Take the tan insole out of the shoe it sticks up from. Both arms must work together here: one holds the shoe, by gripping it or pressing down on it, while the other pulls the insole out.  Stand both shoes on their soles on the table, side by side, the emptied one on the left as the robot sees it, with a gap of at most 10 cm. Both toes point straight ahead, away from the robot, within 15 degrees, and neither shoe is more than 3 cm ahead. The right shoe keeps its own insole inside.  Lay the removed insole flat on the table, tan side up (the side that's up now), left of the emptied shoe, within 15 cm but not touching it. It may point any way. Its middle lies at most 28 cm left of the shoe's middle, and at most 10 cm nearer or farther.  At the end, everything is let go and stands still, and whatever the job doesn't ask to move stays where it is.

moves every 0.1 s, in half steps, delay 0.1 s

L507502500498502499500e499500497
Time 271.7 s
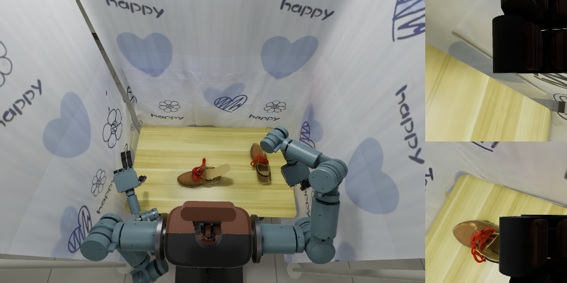C561 R601755354505562579496422562145e597675316 L391797363494594533433472569147e440780246

L525512498495508497500e496496488
L550522492491518496500e494492477
L575534484486526496500e489488466
L594544473482530495500e485484457
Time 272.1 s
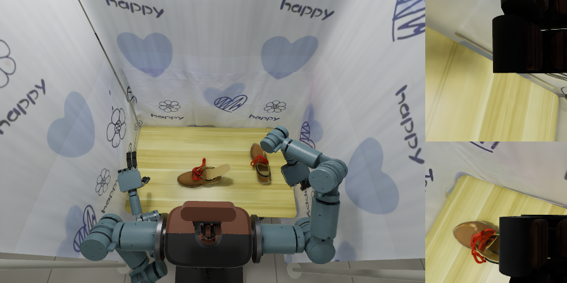C561 R601755354505562579496421562145e597675316 L399800362499596529440477576147e439779243

L610552460478534493500e482478450
L620556447473536490500e480474446
L626558432471538490500e480470446
L626556417469538489500e478466445
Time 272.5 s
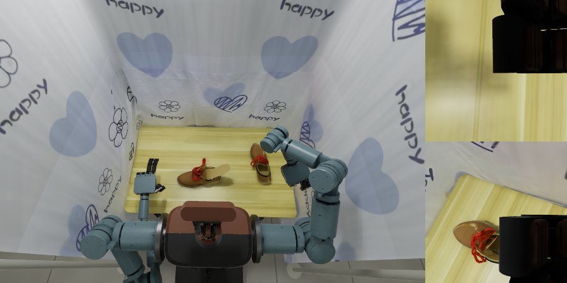C561 R601755354505562579496422562145e597675316 L423810353510599510461494592147e436775233

L622552405467534488500e477462447
L612544401469532489500e477460451
L602534399470528488500e480462458
L586526405473524490500e481464464
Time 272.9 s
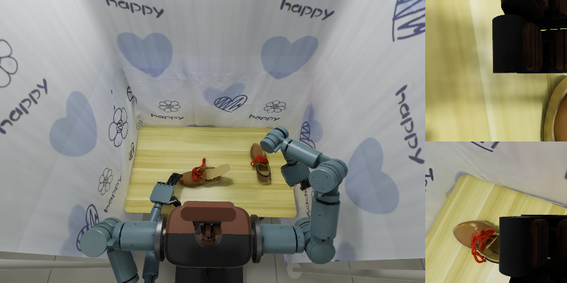C561 R601755354505562579496422562145e597675316 L449820333518597484486519597147e431767222

L570518419478520493500e485470471
L548512438484514495500e488476478
L527506463489506495500e493486488
L510502485e498494496
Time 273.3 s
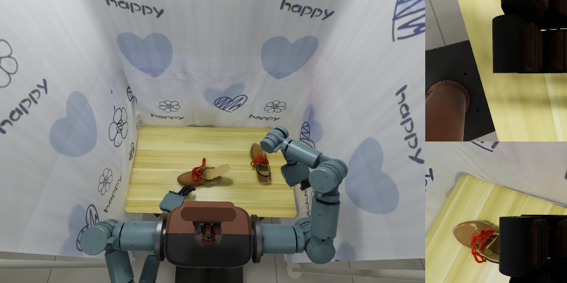C561 R601755354505562579496422562145e597675316 L462823318520593468500533594147e428761217

hold
hold
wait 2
L500512500
L500522500
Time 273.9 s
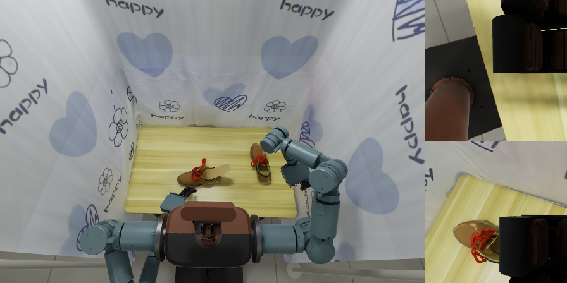C561 R601755354505562579496422562145e597675316 L463824317520592466501534594147e428761216

L502526501
L502526501501500498500
L496518507e482524505
L491510513e471532505
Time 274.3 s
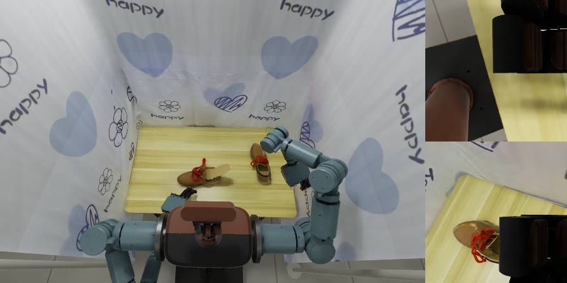C561 R601755354504562579496422562145e597675316 L463829317520592467501534594147e429762218

L490504520502504501500
L486502522
L483500522
L483500522
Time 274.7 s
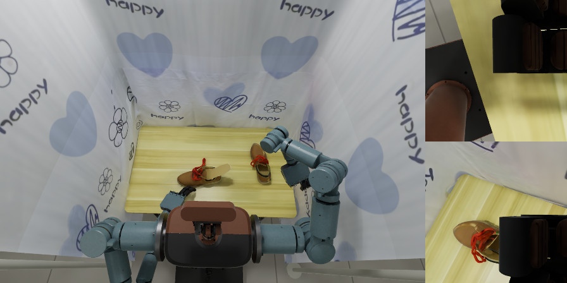C561 R601755354504562579496422562145e597675316 L461830321521592466502534594147e421771220

L483500522
L485500523502502501500
L483502522
L482502524501502503500
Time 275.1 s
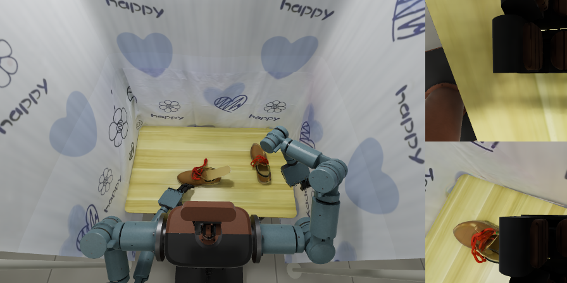C561 R601755354504562579496422562145e597675316 L458830325521592466503534594145e417776223

L485500523
L482500524502502501500
L484500525
L484502525e512518525
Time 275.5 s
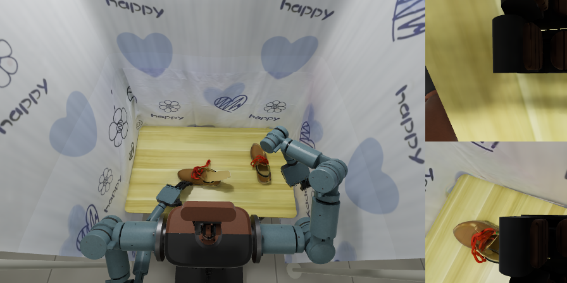C561 R601755354504562579496422562145e597675316 L455830330520592466505534594144e417781227

L486502525499502502500
L486500525
L484500525
L484500525
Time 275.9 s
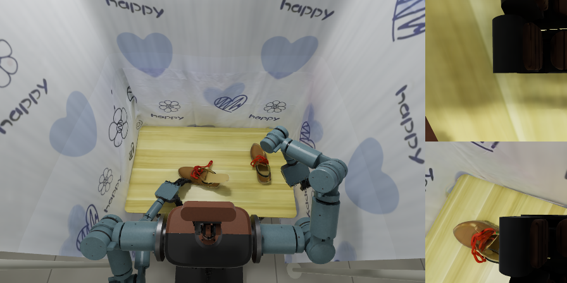C561 R601755354504562579496422562145e597675316 L452829335520592465506534594143e418784232

L485500526
L485502526502502501500
L486500525
L486500525
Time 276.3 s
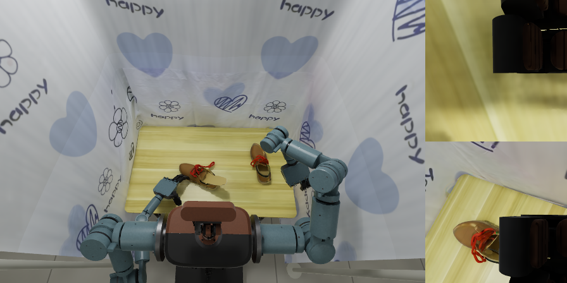C561 R601755354504562579496422562145e597675316 L449830340519592466507534594143e418788237

L486500525
L486500525
L488500526500502500500
L492500526
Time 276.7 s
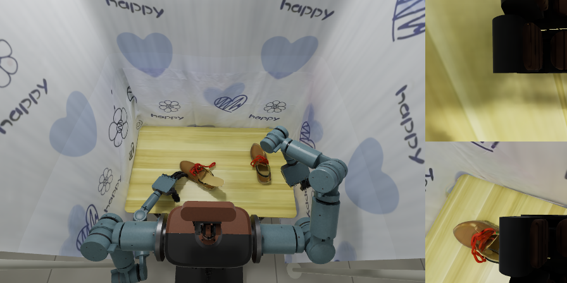C561 R601755354504562579496422562145e597675316 L447829345519592466507534594143e417791242

L497500527
L501500527
L501502527502502501500
L502502525
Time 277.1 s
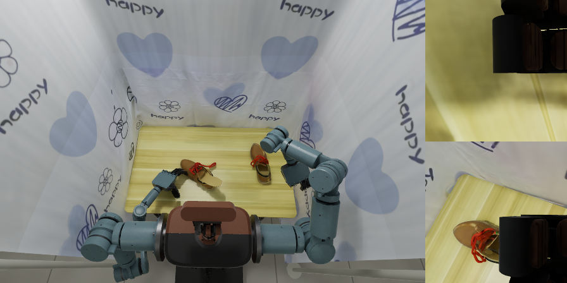C561 R601755354504562579496422562145e597675316 L447828351520592466509533594134e418794248

L500500500500500500507
L500500500500500500509
L498492499500500500510
L493486493500500500509
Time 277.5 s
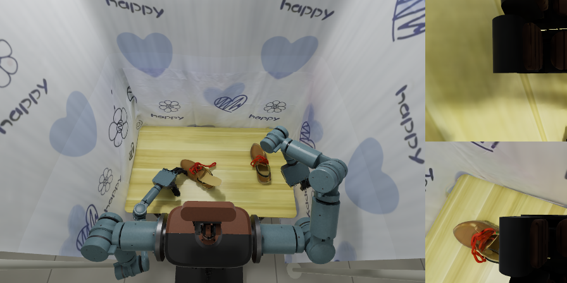C561 R601755354504562579496422562145e597675316 L447828352520592466509532594131e418794250

L494492491499500502509
L499496497
hold
hold
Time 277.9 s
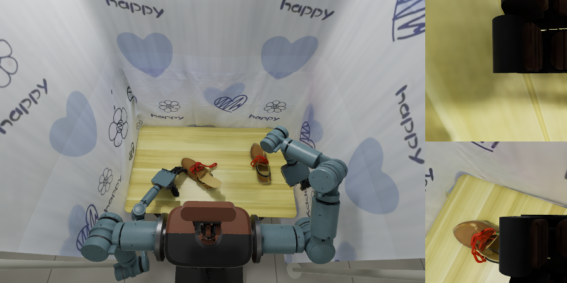C561 R601755354504562579496422562145e597675316 L446827351518592466508533594142e418794249

hold
L498466499502500501500
L499432497503502502500
L516434515509506508500
L535444535512510515500
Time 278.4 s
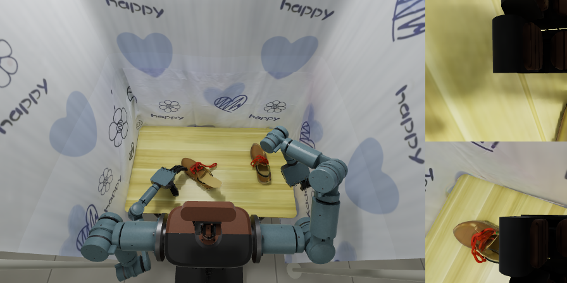C561 R601755354504562579496422562145e597675316 L447818351516593467509532594143e420794251

L549444546515512514500
L553444551516512515500
L555446551516512515500
L555446551516512515500
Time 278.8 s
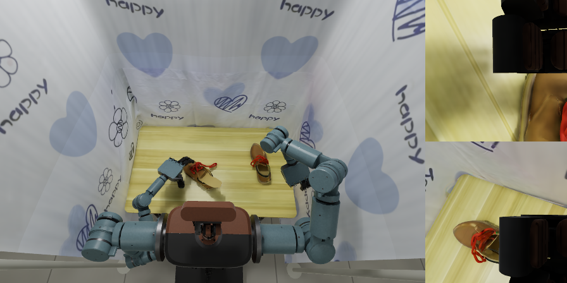C561 R601755354504562579496422562145e597675316 L457807360502597477514523596143e428793262

L555448548516514515500
L555446548516514515500e512492565
L532468528509506508500e500500540
L508490510
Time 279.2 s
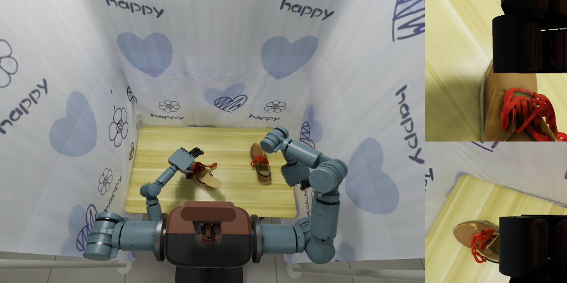C561 R601755354504562579496422562145e597675316 L468797370490599487521515597143e433791273

hold
hold
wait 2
R497506505501500503500e501502503
R487524513500500512500e502508508
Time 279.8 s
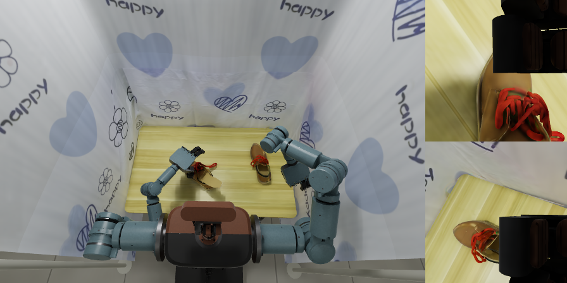C561 R601755354504562579496422562145e597675316 L468796370489599488521514597143e433791275

R474546529499500523500e501514517
R465562546503500533500e501522524
R460572565508500539500e503528528
R460574584514498540500e503534533
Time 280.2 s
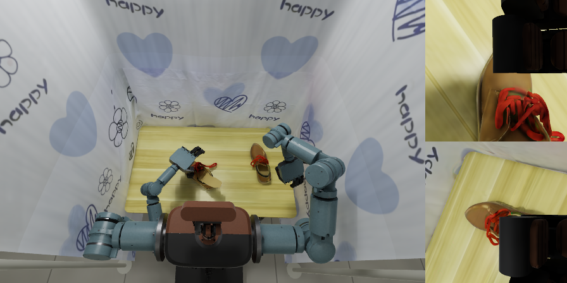C561 R595766363490560580512421561145e598679320 L468796370489599488521514597143e433791275

R464572599520494539500e503540535
R472566613525492535500e502544537
R482556622530490531500e500548536
R493544624536486526500e501546532
